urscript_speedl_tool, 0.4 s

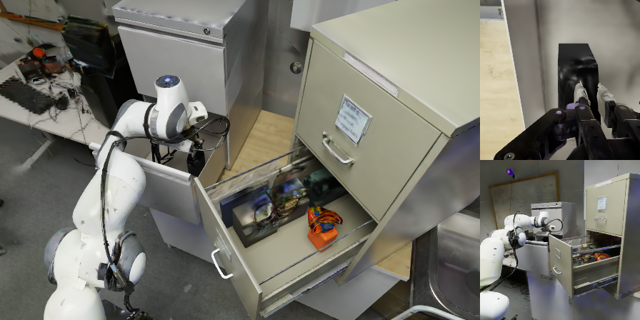R -186 858 764, 5 99 13, -93 0 37, 9. Camera 1113, 0 77 64, 100 0 0

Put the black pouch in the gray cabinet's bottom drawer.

speedl(in_tool([0.010, 0.001, 0.097, -0.01, 0.05, 0.00]), a=5)
rq_move(254)
